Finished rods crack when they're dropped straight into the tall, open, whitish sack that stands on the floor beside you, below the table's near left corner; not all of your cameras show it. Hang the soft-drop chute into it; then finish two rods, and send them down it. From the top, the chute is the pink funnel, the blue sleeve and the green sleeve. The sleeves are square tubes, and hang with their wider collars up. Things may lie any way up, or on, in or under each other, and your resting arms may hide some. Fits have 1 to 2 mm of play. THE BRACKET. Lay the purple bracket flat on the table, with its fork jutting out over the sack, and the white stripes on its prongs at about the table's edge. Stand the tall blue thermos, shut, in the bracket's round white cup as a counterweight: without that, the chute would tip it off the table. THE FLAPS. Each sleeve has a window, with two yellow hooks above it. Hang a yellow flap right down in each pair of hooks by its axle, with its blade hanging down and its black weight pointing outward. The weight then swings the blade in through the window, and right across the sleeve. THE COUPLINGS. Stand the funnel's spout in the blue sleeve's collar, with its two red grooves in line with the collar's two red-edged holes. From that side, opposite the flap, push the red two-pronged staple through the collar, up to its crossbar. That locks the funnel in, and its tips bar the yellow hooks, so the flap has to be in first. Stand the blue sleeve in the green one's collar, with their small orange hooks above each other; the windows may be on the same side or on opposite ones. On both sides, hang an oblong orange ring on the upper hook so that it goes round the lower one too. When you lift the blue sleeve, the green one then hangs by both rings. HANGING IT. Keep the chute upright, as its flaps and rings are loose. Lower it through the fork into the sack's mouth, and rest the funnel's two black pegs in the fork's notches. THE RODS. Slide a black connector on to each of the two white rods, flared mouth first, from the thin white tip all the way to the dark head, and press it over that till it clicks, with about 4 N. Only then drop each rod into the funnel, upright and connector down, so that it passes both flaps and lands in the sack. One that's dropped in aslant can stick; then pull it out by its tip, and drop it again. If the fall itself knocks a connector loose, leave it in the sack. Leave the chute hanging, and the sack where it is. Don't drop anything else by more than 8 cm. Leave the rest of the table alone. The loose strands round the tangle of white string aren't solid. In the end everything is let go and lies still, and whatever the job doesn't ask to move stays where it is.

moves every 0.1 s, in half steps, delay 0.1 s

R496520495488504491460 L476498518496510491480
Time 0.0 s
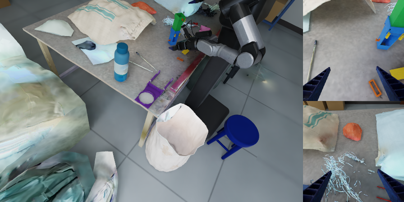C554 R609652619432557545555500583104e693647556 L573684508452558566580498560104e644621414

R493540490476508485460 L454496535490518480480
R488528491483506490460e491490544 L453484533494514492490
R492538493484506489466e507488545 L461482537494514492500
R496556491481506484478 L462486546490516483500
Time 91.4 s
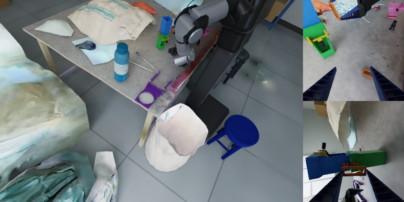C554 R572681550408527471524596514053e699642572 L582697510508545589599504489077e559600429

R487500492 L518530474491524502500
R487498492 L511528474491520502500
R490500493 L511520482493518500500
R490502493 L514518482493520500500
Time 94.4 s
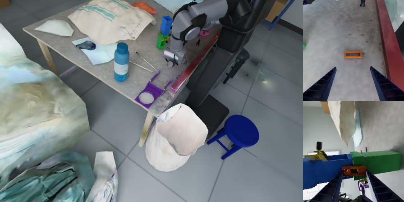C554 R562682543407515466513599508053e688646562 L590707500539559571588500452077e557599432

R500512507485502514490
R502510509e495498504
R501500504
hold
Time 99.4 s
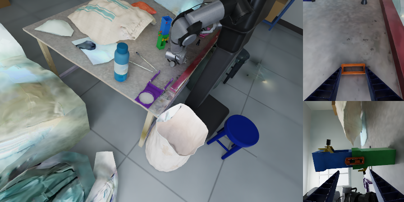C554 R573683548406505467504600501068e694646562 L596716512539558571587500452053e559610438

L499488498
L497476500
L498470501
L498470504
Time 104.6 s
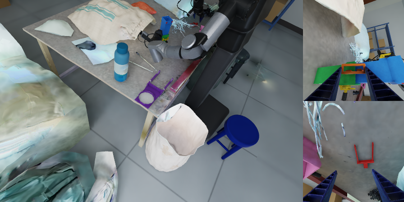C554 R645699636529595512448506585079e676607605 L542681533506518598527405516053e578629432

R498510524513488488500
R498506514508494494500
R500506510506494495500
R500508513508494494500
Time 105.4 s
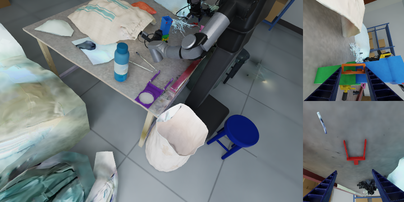C554 R644702643537589527438502579079e669610601 L542681533505518598527405516053e578629432

R499506508506496495500
R498504507505496496500
hold
hold
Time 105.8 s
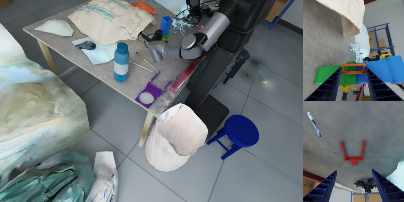C554 R644703645539587531436501577079e667611599 L542681533505518598527405516053e578629432

hold
hold
L508500504
L513502508
L516500508502500499490
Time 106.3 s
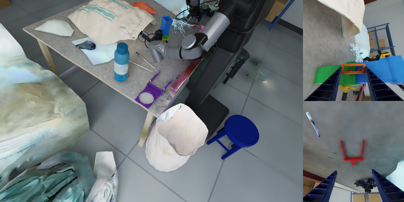C554 R644703645539587531436501577079e666611599 L543681534505518598527405516053e578629432

L517500510
L516502508503500498490
L513504508
L508504504
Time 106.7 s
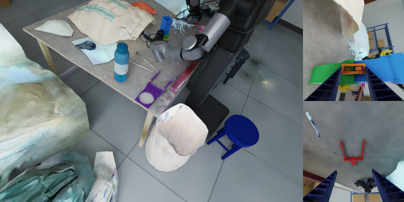C554 R644703645539587531436501577079e666611599 L546681535505517598526405515053e579630432

L504506502505500494490
L504510502508500487490
L501508504509500486490
L502504506513500480490
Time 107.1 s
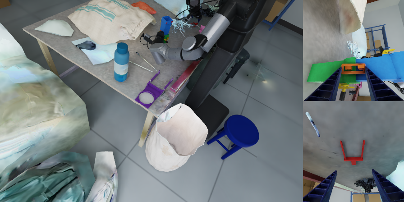C554 R644703645539587531436501577079e666611599 L547683535507513599520403511053e580632435

L503504508517500472490
L499502506510498483490
L497502502
hold
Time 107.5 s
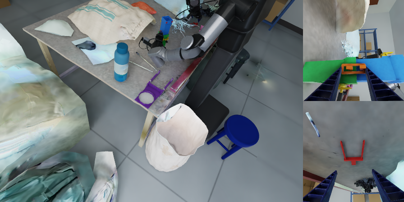C554 R644703645539587531436501577079e666611599 L548684536507504600507400504053e580635442

hold
hold
L498498501500500500517
L498500501500500500517
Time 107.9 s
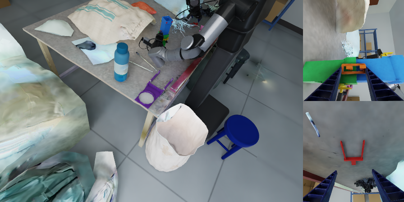C554 R644703645539587531436501577079e666611599 L548684536507504600507400504054e580635442

L500500500500500500513
hold
hold
hold
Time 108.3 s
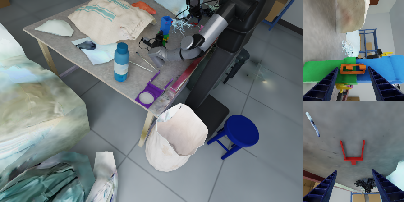C554 R644703645539587531436501577079e666611599 L548684536507504600507400504068e580635441

hold
L498498484
L497498470
L496500475
L497500480
L497498477
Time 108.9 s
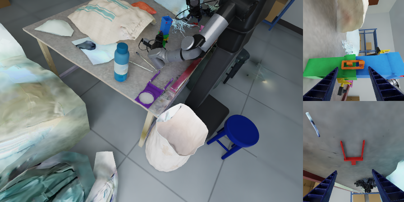C554 R644703645539587531436501577079e666611599 L547683532507504600507400504068e580635440

L496500475
L497502480
L498502484
L498500487
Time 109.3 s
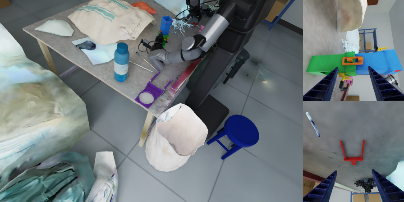C554 R644703645539587531436501577079e666611599 L547683528507504600507400504068e580634438

L498500487
L498500487
L498500487
L497500490
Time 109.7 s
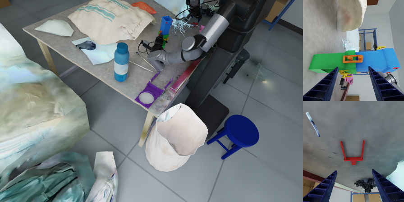C554 R644703645539587531436501577079e666611599 L547683526507504600507400504068e580634437

L498500494
hold
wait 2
R514526509
R525548516
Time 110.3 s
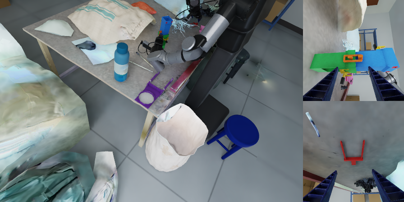C554 R644704645538587531436501577079e666612599 L547683525507504600507400504068e580633437

R531548511502502499500
R521532511
R518526511
R513518508
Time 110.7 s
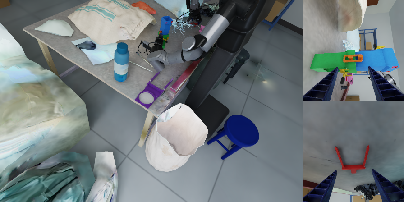C554 R648712648538587532436500577079e665615596 L547683525507504600507400504068e580633437

R508512501
R504510499
R506510501
R506506501500500500460
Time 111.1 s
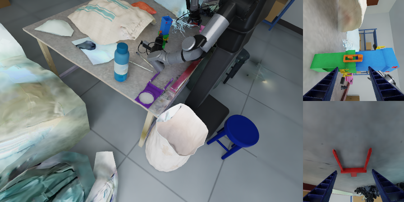C554 R649715649538587532436500577079e664617595 L547683525507504600507400504068e580633437

R504502499500500500460
R504502499500500500460
R504502499500500500460
R504502499500502500460
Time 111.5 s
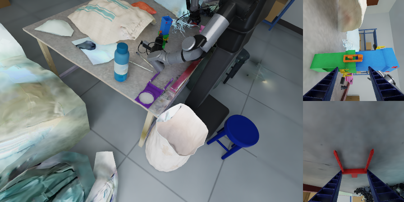C554 R649715649538587532436500577056e665617595 L547683525507504600507400504068e580633437

R504502499499502498460
R502490499
R498478497
R497470500
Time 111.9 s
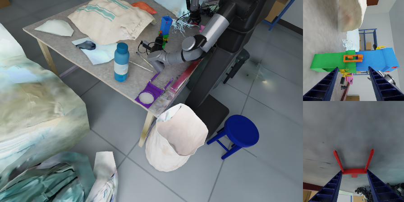C554 R650714649539587531436501577056e665616595 L547683525507504600507400504068e580633437

R493468500
R493480500
R496492501
hold
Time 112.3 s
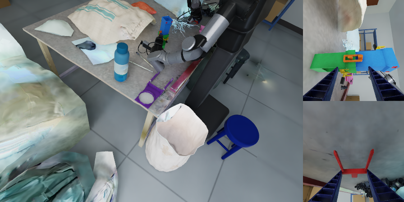C554 R650709649539587531436501577056e668614598 L547683525507504600507400504068e580633437

hold
hold
hold
R493484488499514506490 L503488475498502514460
R491470474496528511490 L507476447496502528460
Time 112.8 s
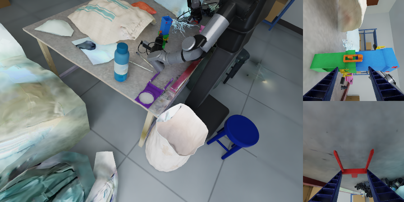C554 R650709648539587530438500579056e668613599 L547682524507505600509400504061e581633435

R488476484496518508490 L506484458496500521474
R484484479495518506490 L519476468494502519493
R482484463493526508490 L527460462491504527500
R481484472496520508490 L526466465491504522500
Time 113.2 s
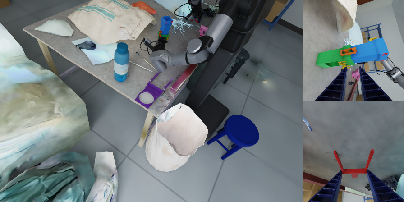C554 R648705642538590520453500588056e668611600 L549677515507510599526404508029e584627423

R478486464495522506490 L541470481491506522500
R475486451493532508490 L555468486489508528500
R477490467495520506490 L540476493493506518500e510452460
R478492464494520505490 L541488504494504519500e508464471
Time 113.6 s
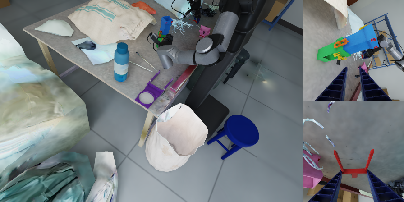C554 R644702634537593510470502595056e666610600 L557670511508518598543411513028e589616410

R471492445491530504490 L555496513490506530500
R475494464495518504490 L543494510494506519500
R478494464495520504490 L534496515496506518500
R472494446492530503490 L541506521495506529500
